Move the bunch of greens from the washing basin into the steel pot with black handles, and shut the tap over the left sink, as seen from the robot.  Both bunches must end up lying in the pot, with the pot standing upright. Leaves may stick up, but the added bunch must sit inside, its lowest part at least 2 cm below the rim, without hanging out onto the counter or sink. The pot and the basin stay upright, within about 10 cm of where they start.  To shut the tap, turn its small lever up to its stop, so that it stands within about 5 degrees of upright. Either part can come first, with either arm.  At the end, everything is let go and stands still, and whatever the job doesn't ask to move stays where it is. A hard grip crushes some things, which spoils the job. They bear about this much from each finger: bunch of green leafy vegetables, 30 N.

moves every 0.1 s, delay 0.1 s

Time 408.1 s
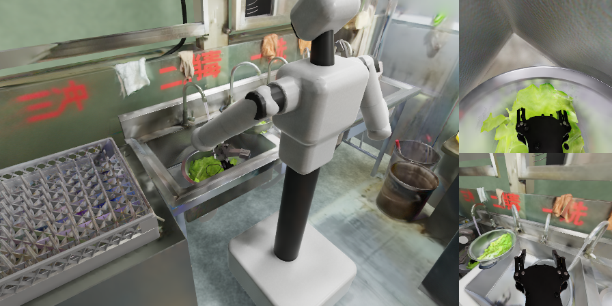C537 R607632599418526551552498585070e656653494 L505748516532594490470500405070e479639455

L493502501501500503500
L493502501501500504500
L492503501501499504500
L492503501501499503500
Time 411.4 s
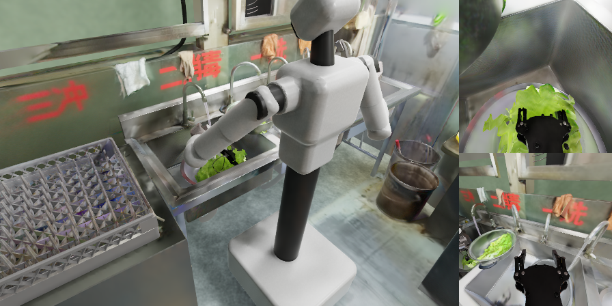C537 R607632599418526551552498585070e656653494 L513723523564575516523501403062e474642436

L498487502501496496490e499500492
L500496500
hold
hold
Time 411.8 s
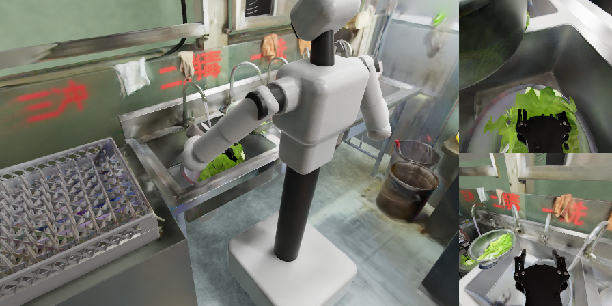C537 R607632599418526551552498585070e656653494 L512718523567571520529500404062e474642432

hold
L500496501501497497490e500501494
L499487500504490490490e501502480
L491476500507481483490e502502463
L478470497509475481490e502499452
L468467496509473483490e503496450
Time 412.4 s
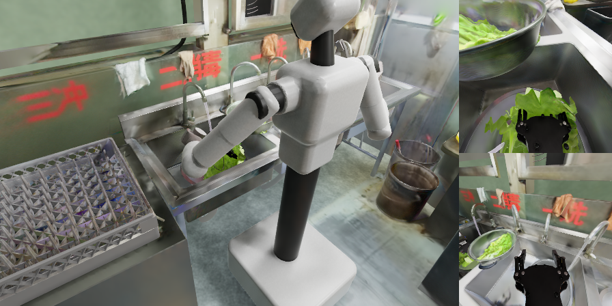C537 R607632599418526551552498585070e656653494 L511710524573557538546500411061e474642423

L466470493507477487490e503493457
L475479494505485492490e502494472
L488491497502494497490e501497489
L497498499
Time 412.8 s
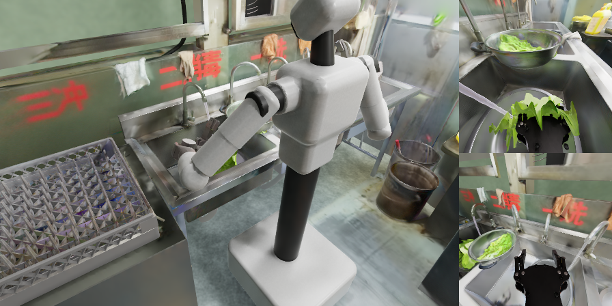C537 R607632599418526551552498585070e656653494 L500700523567541561568498427059e475640409

hold
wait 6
L496488504501500499490e497497500
L485456511503500499490e489488500
L475414518505501499490e478474499
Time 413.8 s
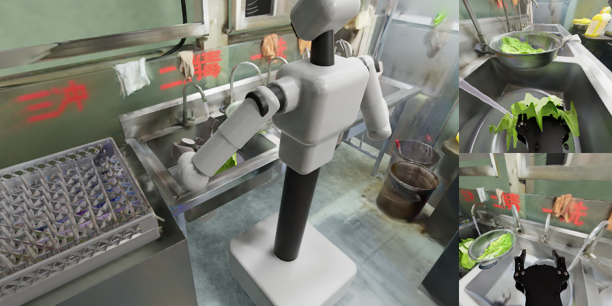C537 R607632599418526551552498585070e656653494 L499696523568539562568496427059e473638408

L476377515507504499490e472462497
L490359502507508499490e472456494
L508361485506511500490e476453491
L522379472504513502490e482456489
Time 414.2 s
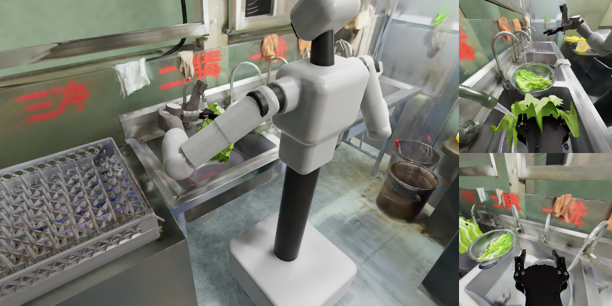C537 R607632599418526551552498585070e656653494 L494641525576531558561498421059e464623406

L527410468502512503490e488464489
L519447476501508503490e494477492
L507480489500503502490e498490496
L500496498
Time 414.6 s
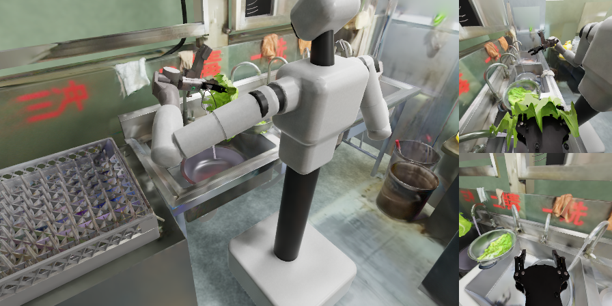C537 R607632599418526551552498585070e656653494 L502617515581532549551501414059e460613403

hold
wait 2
L500500506500499500490e499503504
L502499523502497498490e498510517
L507498544503496497490e497519535
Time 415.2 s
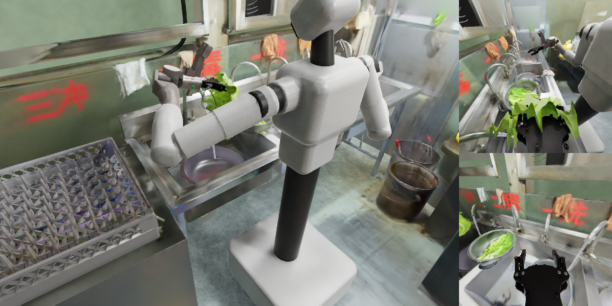C537 R607632599418526551552498585070e656653494 L502616519581531551553502415059e459615408

L516497560503496497490e497522552
L527494569504497498490e498518564
L536493570503499501490e502511569
L541494563502500503490e505504567
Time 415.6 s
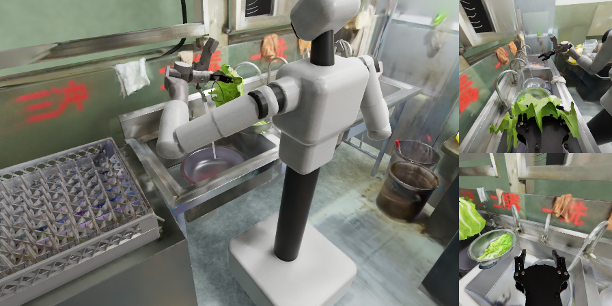C537 R607632599418526551552498585070e656653494 L509616541578527556557503418059e459620424

L539493550502501504490e506498555
L528495530501501503490e505496535
L512498513e502497515
L502500503
